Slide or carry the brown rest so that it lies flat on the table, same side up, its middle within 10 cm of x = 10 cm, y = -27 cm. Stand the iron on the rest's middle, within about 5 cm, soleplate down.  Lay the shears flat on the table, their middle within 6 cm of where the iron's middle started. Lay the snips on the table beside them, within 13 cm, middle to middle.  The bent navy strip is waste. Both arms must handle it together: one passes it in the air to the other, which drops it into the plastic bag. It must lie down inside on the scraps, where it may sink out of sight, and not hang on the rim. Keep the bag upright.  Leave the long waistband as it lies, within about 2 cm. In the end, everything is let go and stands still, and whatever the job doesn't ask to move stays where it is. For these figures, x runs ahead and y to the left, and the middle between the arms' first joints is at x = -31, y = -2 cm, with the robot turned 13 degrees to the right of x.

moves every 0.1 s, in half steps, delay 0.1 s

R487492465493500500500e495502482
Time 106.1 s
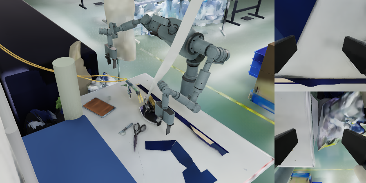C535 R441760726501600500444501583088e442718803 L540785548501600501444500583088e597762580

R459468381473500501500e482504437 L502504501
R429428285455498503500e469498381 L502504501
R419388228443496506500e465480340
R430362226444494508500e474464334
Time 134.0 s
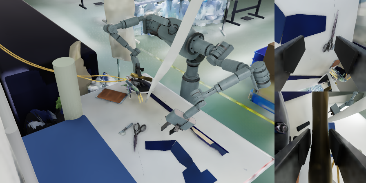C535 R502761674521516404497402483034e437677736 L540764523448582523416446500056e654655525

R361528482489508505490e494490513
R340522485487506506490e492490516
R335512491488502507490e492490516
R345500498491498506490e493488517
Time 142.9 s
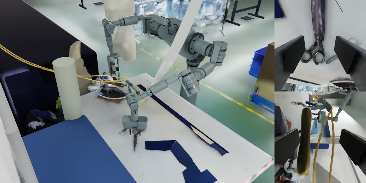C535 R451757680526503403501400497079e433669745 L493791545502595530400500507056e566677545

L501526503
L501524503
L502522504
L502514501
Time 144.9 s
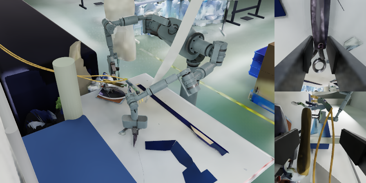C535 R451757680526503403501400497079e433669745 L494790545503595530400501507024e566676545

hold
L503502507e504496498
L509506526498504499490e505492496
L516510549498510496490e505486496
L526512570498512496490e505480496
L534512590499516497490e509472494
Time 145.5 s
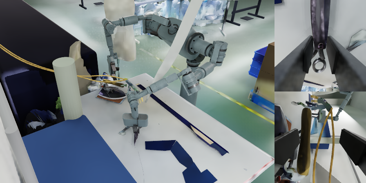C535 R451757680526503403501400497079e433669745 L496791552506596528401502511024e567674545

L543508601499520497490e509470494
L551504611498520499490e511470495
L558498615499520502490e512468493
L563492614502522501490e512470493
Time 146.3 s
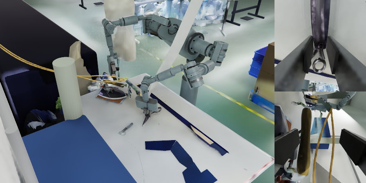C535 R451757680526503403501400497079e433669745 L519791596513595527407501537024e570663543

L510496514e503496499
hold
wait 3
L500512500
L500524500
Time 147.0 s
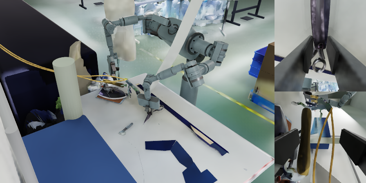C535 R451757680526503403501400497079e433669745 L521791599513595528408501540024e571662543

L502528501
L502526501
L500522500
L500520500
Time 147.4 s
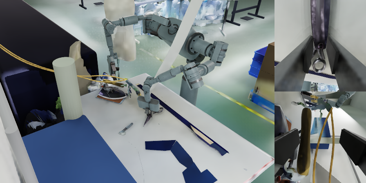C535 R451757680526503403501400497079e433669745 L521796599513595528408501539024e570665543

L500512500
L502504501500500500514
L500500500500500500513
L500500500500500500508
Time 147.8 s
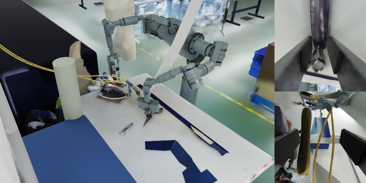C535 R451757680526503403501400497079e433669745 L520797599512595528408500539033e569666543

hold
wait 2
L500488500500500500506
L500476500500500500506
L498472499
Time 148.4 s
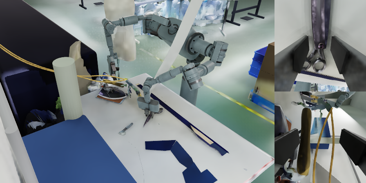C535 R451757680526503403501400497079e433669745 L521797599513595528408501539042e569666543

L498470499
L498470499
L500472500
L500486500
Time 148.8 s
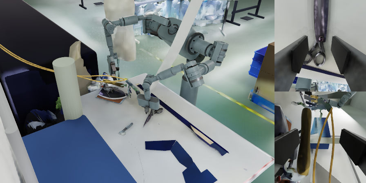C535 R451757680526503403501400497079e433669745 L521791599513595528408501539043e571662543

L497496501
hold
hold
L492502494499502502500e500502500
L463504476496510507500e492510504
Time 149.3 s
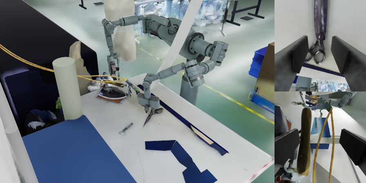C535 R451757680526503403501400497079e433669745 L520789599512595528408500539043e571661543

L430508453492518512500e482518512
L405510437487522516500e473526518
L391508422483526518500e468532522
L386504415482528517500e466538526
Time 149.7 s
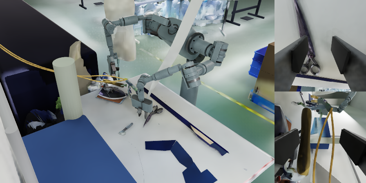C535 R451757680526503403501400497079e433669745 L504791587506598519415496552043e567665546

L391500411481528514500e466542530
L403498414482526509500e467542531
L419496422483522508500e471540529
L438496435485518504500e476534525
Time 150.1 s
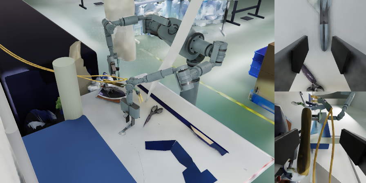C535 R451757680526503403501400497079e433669745 L482790568500600504428497569043e561673551

L460498452489514502500e482526519
L477500473494508501500e491516511
L492500490e498506503
hold
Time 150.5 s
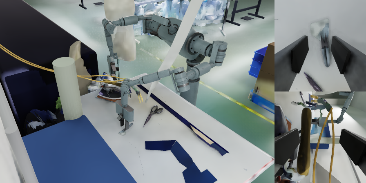C535 R451757680526503403501400497079e433669745 L475789558498600497434501575043e557678555

hold
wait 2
L508502517503494499500e500492500
L525506553508480496500e499478502
L542508574508470491500e496470507
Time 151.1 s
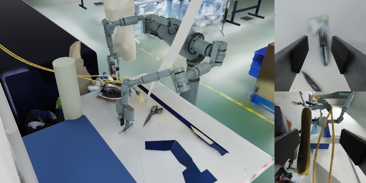C535 R451757680526503403501400497079e433669745 L476790562499600499431500572043e557677555

L537506556506476492500e497474505
L516502523502492497500e498488503
L502500504
hold
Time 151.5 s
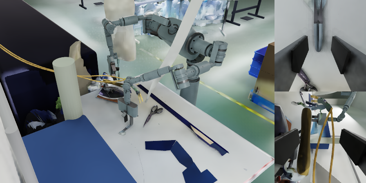C535 R451757680526503403501400497079e433669745 L482791572503600504422500563043e556674556

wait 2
L501510496
L501522496
L501528496
L501528496
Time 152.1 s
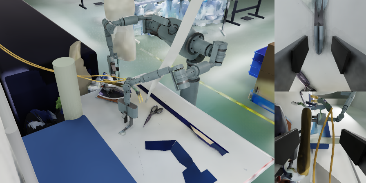C535 R451757680526503403501400497079e433669745 L481793571502600503422500563043e556675556

L501524496
L502522497
L501514498
L500506500500500500460
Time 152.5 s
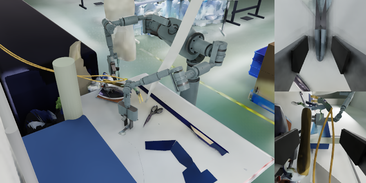C535 R451757680526503403501400497079e433669745 L482798570502600503422500563043e556678556

L500500500499500502460
L500500500500500500473
L500500500500498500482
L500500500500500500482
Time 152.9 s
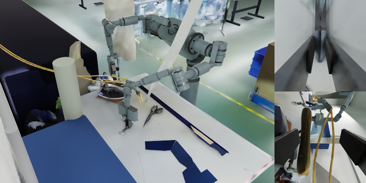C535 R451757680526503403501400497079e433669745 L481798570502600503422500563018e556678557

L502500501500500500482
L500488500
L500476500
L498472499
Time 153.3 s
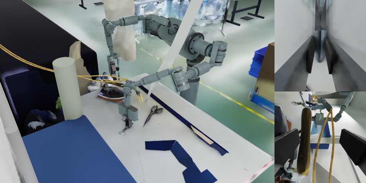C535 R451757680526503403501400497079e433669745 L482798570502600503422500563018e556677556

L499472497
L500470500
L500472500
L498484499
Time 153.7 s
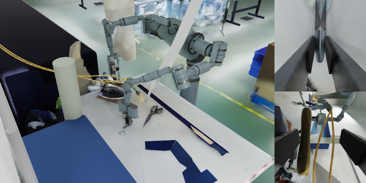C535 R451757680526503403501400497079e433669745 L482792570502600502422500563018e557674555

L498496499
hold
hold
L507502500498498499490e501500498
L527506496498494496490e512498486
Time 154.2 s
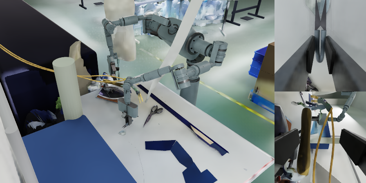C535 R451757680526503403501400497079e433669745 L482791570502600502422500562018e558673555

L551512496498490496490e526496472
L573514495496486495490e540494457
L589512499496484495490e552494448
L597508507498482496490e562494443
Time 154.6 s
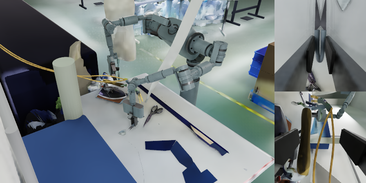C535 R451757680526503403501400497079e433669745 L494793569506600500417505555018e563672548

L599504513500480500490e568494442
L598498522501482503490e573494445
L595492527501482503490e571494451
L583488534502484504490e565496459
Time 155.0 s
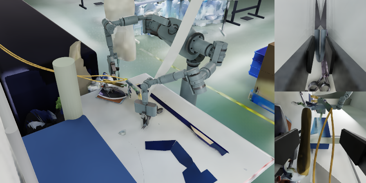C535 R451757680526503403501400497079e433669745 L515794573506600500410505542018e577671537

L567486533504488505490e558498467
L552486527504490505490e545498475
L531490515502494504490e529498486
L511496505e511500495
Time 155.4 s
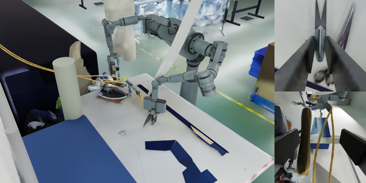C535 R451757680526503403501400497079e433669745 L528791580502600503406501534018e587670531

hold
hold
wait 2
L500514500
L500526500
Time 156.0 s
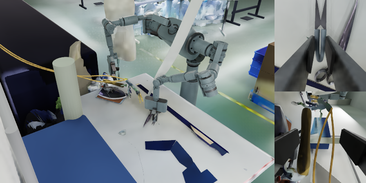C535 R451757680526503403501400497079e433669745 L528791580501600503406500534018e588671530

L501528503
L502526501
L502524501
L500522500
